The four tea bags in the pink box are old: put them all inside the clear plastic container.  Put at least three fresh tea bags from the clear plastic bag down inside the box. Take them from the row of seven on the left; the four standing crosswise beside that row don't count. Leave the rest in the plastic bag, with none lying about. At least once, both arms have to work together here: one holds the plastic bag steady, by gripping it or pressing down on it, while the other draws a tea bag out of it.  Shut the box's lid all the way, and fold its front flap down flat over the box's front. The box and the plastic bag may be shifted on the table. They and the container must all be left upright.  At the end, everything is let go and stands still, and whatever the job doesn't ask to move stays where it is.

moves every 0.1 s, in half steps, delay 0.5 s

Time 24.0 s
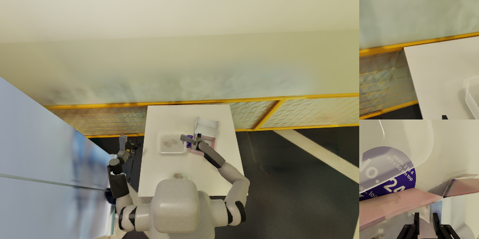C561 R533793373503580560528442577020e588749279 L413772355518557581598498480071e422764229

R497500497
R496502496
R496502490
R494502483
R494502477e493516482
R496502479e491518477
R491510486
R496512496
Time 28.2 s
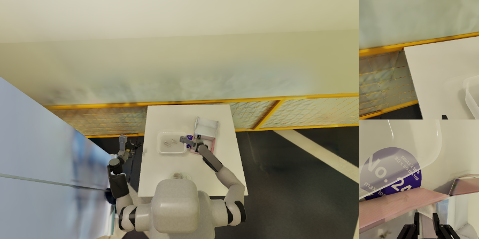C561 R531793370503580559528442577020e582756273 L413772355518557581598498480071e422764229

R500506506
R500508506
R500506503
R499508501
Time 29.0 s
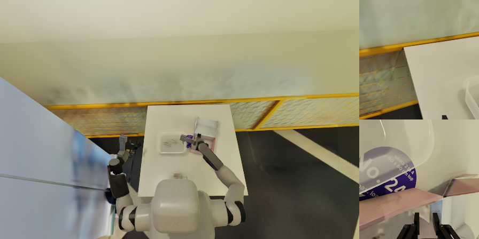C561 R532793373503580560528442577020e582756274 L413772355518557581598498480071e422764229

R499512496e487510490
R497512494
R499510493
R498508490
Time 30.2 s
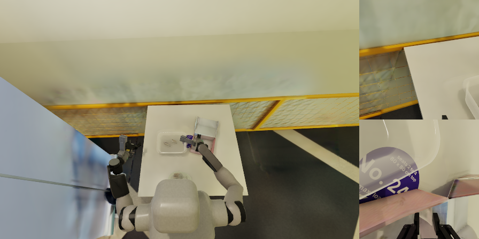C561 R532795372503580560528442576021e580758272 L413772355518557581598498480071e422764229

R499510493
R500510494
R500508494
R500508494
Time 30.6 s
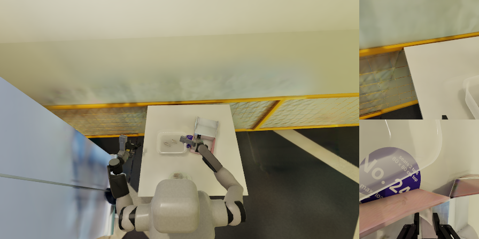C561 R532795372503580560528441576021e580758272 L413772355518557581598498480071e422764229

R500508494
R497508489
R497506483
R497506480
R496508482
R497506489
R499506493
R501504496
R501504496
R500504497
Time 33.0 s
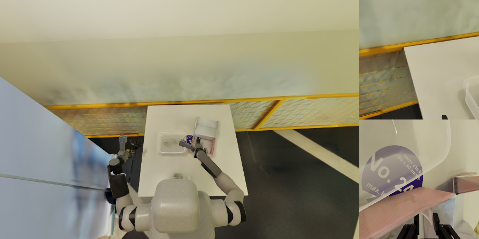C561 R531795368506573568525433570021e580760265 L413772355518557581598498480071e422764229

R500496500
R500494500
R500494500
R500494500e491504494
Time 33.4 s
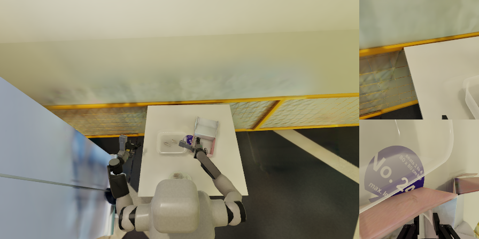C561 R531796368505573568526433570021e577762262 L413772355518557581598498480071e422764229

R500494503e491504494
R496496501
R499496501
hold
hold
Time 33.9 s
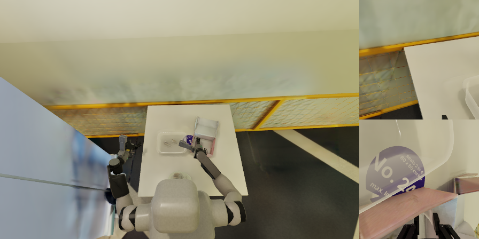C561 R531795368505573568525433570021e577762262 L413772355518557581598498480071e422764229

hold
hold
R501506507496502501500
R502512516490502504500
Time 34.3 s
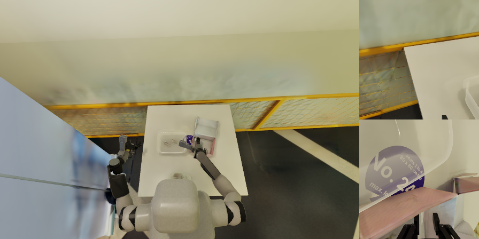C561 R531795368505573568526433570021e576763262 L413772355518557581598498480071e422764229

R502520516484500504500
R503524514483500503500
R503514508490500502478
R501502504497500503478
R499502501499500501489
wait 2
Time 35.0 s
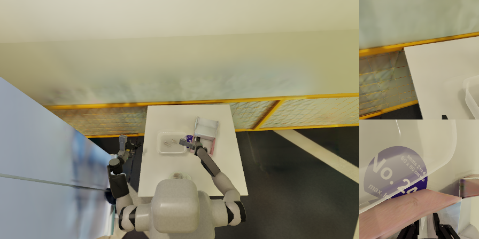C561 R531799369503579562527440575021e575762265 L413772355518557581598498480071e422764229

hold
hold
hold
hold
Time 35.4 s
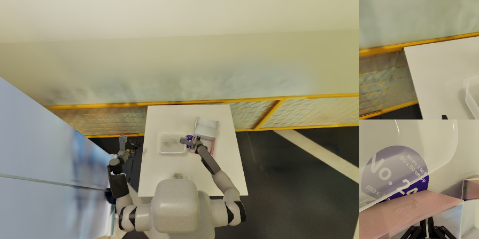C561 R532799370503580560528442577002e575762267 L413772355518557581598498480071e422764229

hold
R501488496 L507500490500504500474
R501474493499500504498 L515500479500510500474
R503436491497498509498 L532502453500522500483
R508404491496496513498 L546504433500532500500
R508380497499496516498 L556508415500538503500
R508378494499496518498e597416561 L563508405500542503500
R491400497497494520498 L564510400497544503500
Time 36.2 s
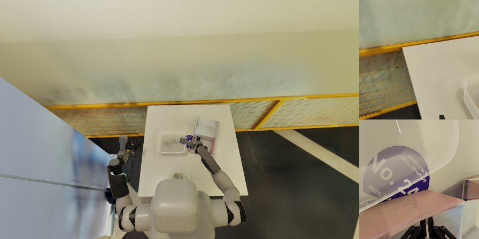C561 R531799369502581558528443577002e576761268 L414772354520556580597498477055e421764227

R483424500497494517498 L563510402497544503500
R435460492489492531498 L564508400499544501500
R412480493486490540498 L564508400499544501500
R381498487481488551498e449530501 L565508402499544501500e454432447
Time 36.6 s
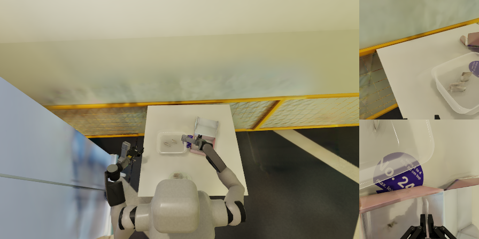C561 R530783365490585553532453582002e583756273 L425771340539555574589498454045e417759216

R368508483478486557498e442534496 L567508403499544501500e444424454
R387510487481488548498 L565514399497544503500
R399510488481490543498 L570510397499546501500
R429506492486494528498 L563506407499542501500e459440485
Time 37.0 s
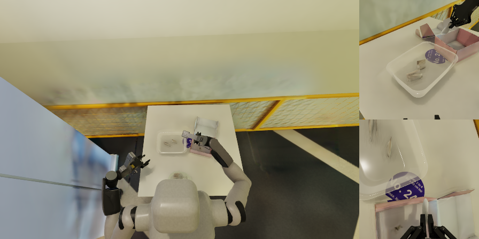C561 R521771363471584546535465587002e588749279 L439772320560555557569499428045e412750203

R458504498492498517498e492502503 L557504419499536501500e449436495
R482500499497498509498e514492505 L540506436499528501500
R503504503 L526504459499518499500
R506498506 L511502483499508499500e477474506
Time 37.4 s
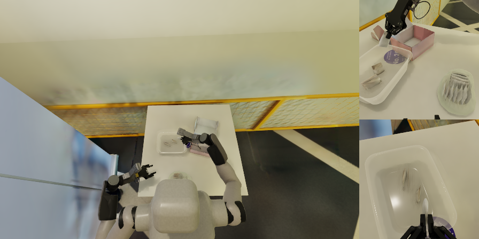C561 R496772360438573529534491594002e577755279 L453773301575556536543500410045e404739195

R503498506 L504502493e477476506
R504498504 L500504494
R503498503
hold
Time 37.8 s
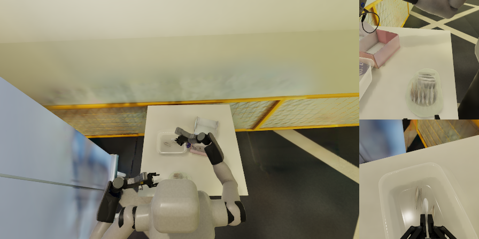C561 R487772358430567523532501595002e573757279 L463774287581556519522501402045e398730194

hold
hold
R499510501
R497524500
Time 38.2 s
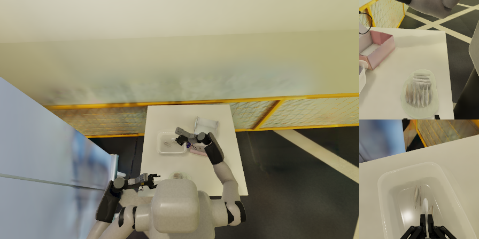C561 R488773359430567523532500595002e573756279 L464774286582556516519500402045e395727195

R493556499
R489580497
R487592496e494514477
R487594496e494512480
R491572494497500500514
R493550493496500501514
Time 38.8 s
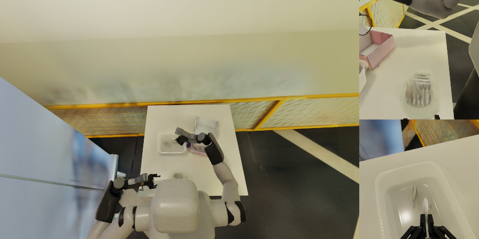C561 R488775360430567525532499595002e573757278 L464774285582556516519500402045e395727195

R496524496499500501511
R499510496
R499504496
R497502497
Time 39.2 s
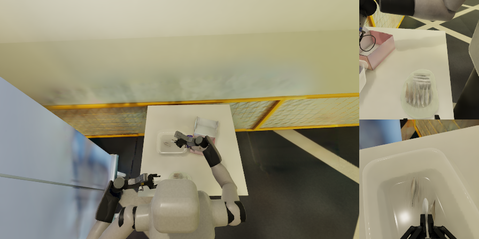C561 R486791360430567525532499595003e571759275 L464774285582556516519500402045e395727195

R497502497
R497502497
hold
hold
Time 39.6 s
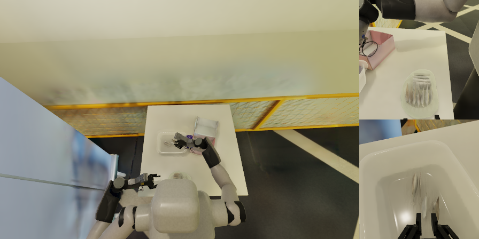C561 R485795360429566524532499595015e571760273 L464774285582556516519500402045e395727195

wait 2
R500488500 L507504501500500497500
R500474500 L514508503501500493500
R501440499 L533518507505500480500e482498521
R503414500 L544526509507500470500e481508531
R507410487503496500514 L550538504501504467500
R510420473501494499514 L554538511504504465500
R516448446501490499509 L552534515505502466500
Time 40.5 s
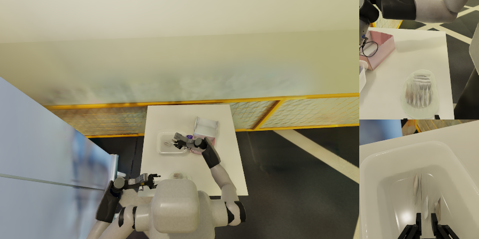C561 R485795359429567524532500595015e570760273 L464774286582555516520500402045e395727195

R519468426503484497500 L551532514505500466500
R527502398500480494500e573486462 L538522512504500476500e517542531
R530516381499478496500e583482450 L526516508503500486500e502522527
R535528375500476494500 L511506503503502494500
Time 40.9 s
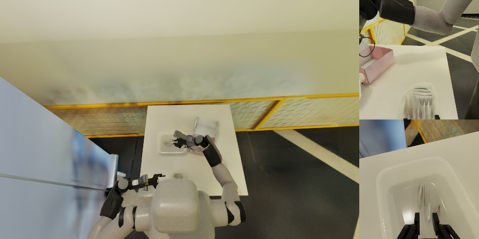C561 R485780356429567522531501595023e574758276 L473780287592536517519500402045e394731200

R534528374500476494500 L504502501
R531526371497476494500
R531524371497476494500e570462443 Le487494510
R528522385499478496500e565456451 Le485492510
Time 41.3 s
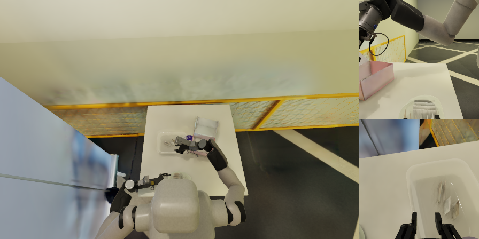C561 R488774339428568514519500598028e584756271 L482785289597516518518500402045e399742205

R530522398500480494500
R520516428499486496500
R512510453497492497500
R507504482
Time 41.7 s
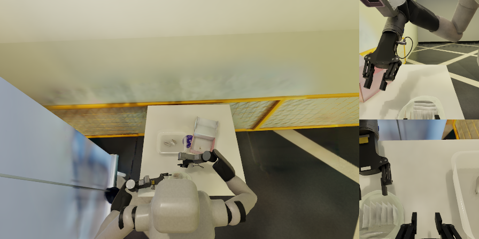C561 R494778317429570504504499600028e595753260 L482786290597515518518500402045e398743207

R504502493e510490501
hold
hold
hold
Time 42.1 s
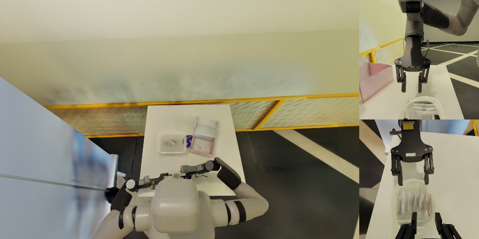C561 R498782297431572493490500600028e606746251 L483786290597514518518500402045e397742208

hold
R493504501 L499512501
R486512500 L497522500
R473526502 L497528500
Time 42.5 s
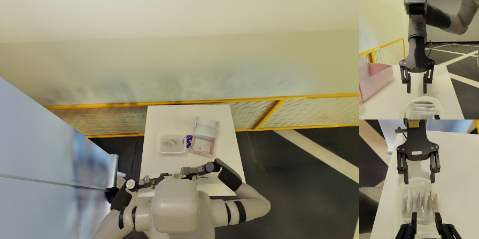C561 R499783295431572492490501599028e607744250 L483786290597514518518500402045e397742208

R465536499500502500500 L499528501
R469530498 L500516500
R477520497 L500506500e490496510
R489510503 Le489494509
R496504501 L500504497
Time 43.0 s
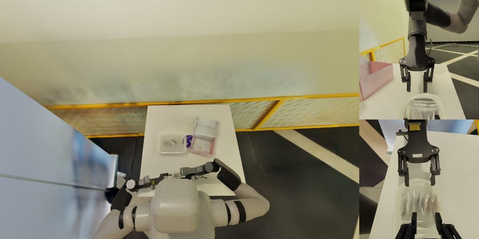C561 R497784295431572493489500599028e606746251 L482788290597514518518500402045e397743209

hold
hold
hold
hold
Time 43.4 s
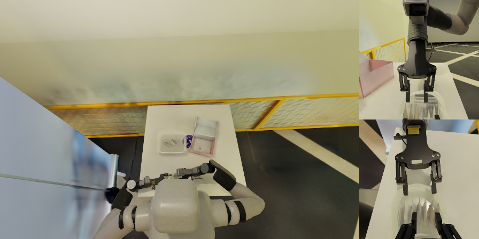C561 R492789294431572493490500599028e602749252 L482791290597513518518501402045e397744210

R499506501
R499510501
R499508501
R497508500
R497508500
R496508499
R497508497
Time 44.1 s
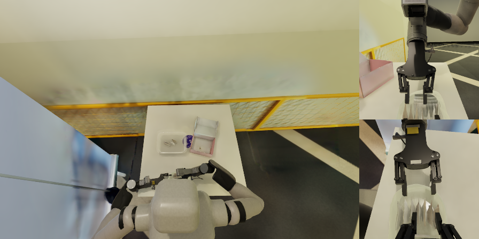C561 R491790295431572493490500600028e602750252 L482791290597514518518501402045e397743211

R497508497
R499510499
R499512499
R499516499
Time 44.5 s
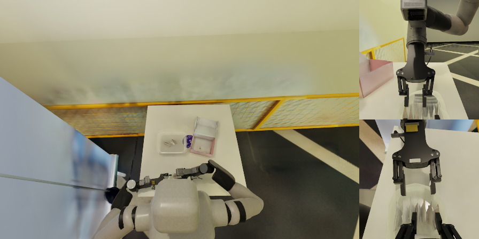C561 R491792295431572493490500600028e601750252 L482791290597514518518501402045e397743211

R500500500500500500500
R500500500
hold
hold
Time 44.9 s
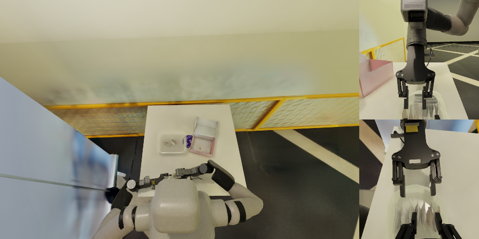C561 R490792295430571493490499599028e601751252 L482791290597514518518501402045e397743211

hold
R507500499
R511498497497502497500
R510498496
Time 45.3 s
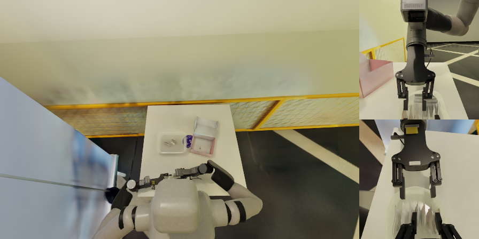C561 R489792295430571493490499599028e601751252 L482791290597514518518501402045e397743211

R506500497
hold
hold
hold
hold
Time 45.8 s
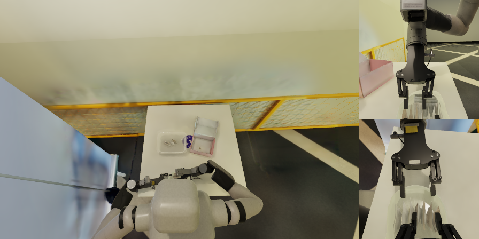C561 R490792295431572493490500600028e601751252 L482791290597514518518501402045e397743211

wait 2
R500500500490500499500
R499498501477500497500
R496498507486500497500
R494498506
R496502499504500501500
R496506501507500501500
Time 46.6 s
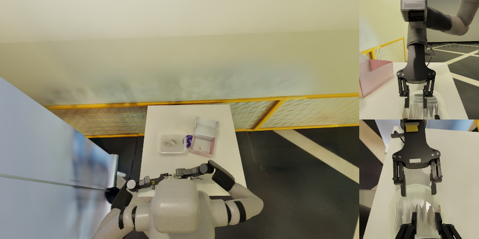C561 R491792294431572492490502600028e601750252 L482791290597514518518501402045e397743211

R496508499507500501500e508494497
R497506497e507494501
R497504497507498501500
R494504500513500501500
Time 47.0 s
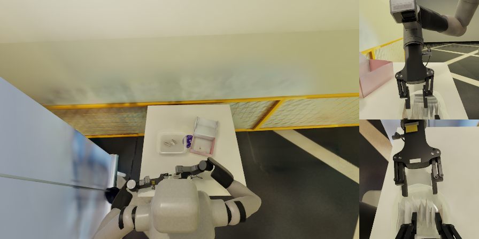C561 R491792294432572486490510599028e599751255 L482791290597514518518501402045e397743211

R496506496510500501500
R496504493504498501488
R497504500501500501488
R496506501500500500493
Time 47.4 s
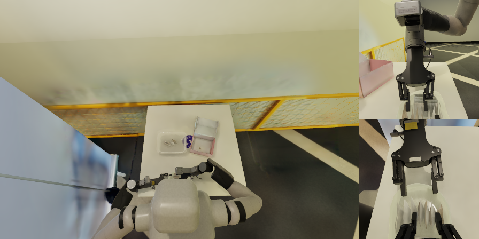C561 R490794294432572489491506599028e601751254 L482791290597514518518501402045e397743211

R497508500
R494508500
R496504501
R496502501501500501482
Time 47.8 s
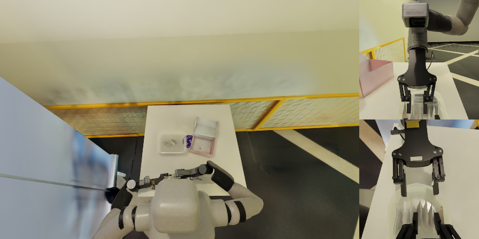C561 R490795294431572493490500600022e601750252 L482791290597514518518501402045e397743211

R497500503501500501482
R499502501500500500487
R499500501500500500488
R497500500500500500489
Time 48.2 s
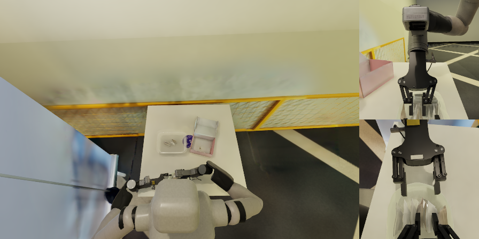C561 R490796294431572493490501600017e601751252 L482791290597514518518501402045e397743211

R497500500500500500489
hold
hold
hold
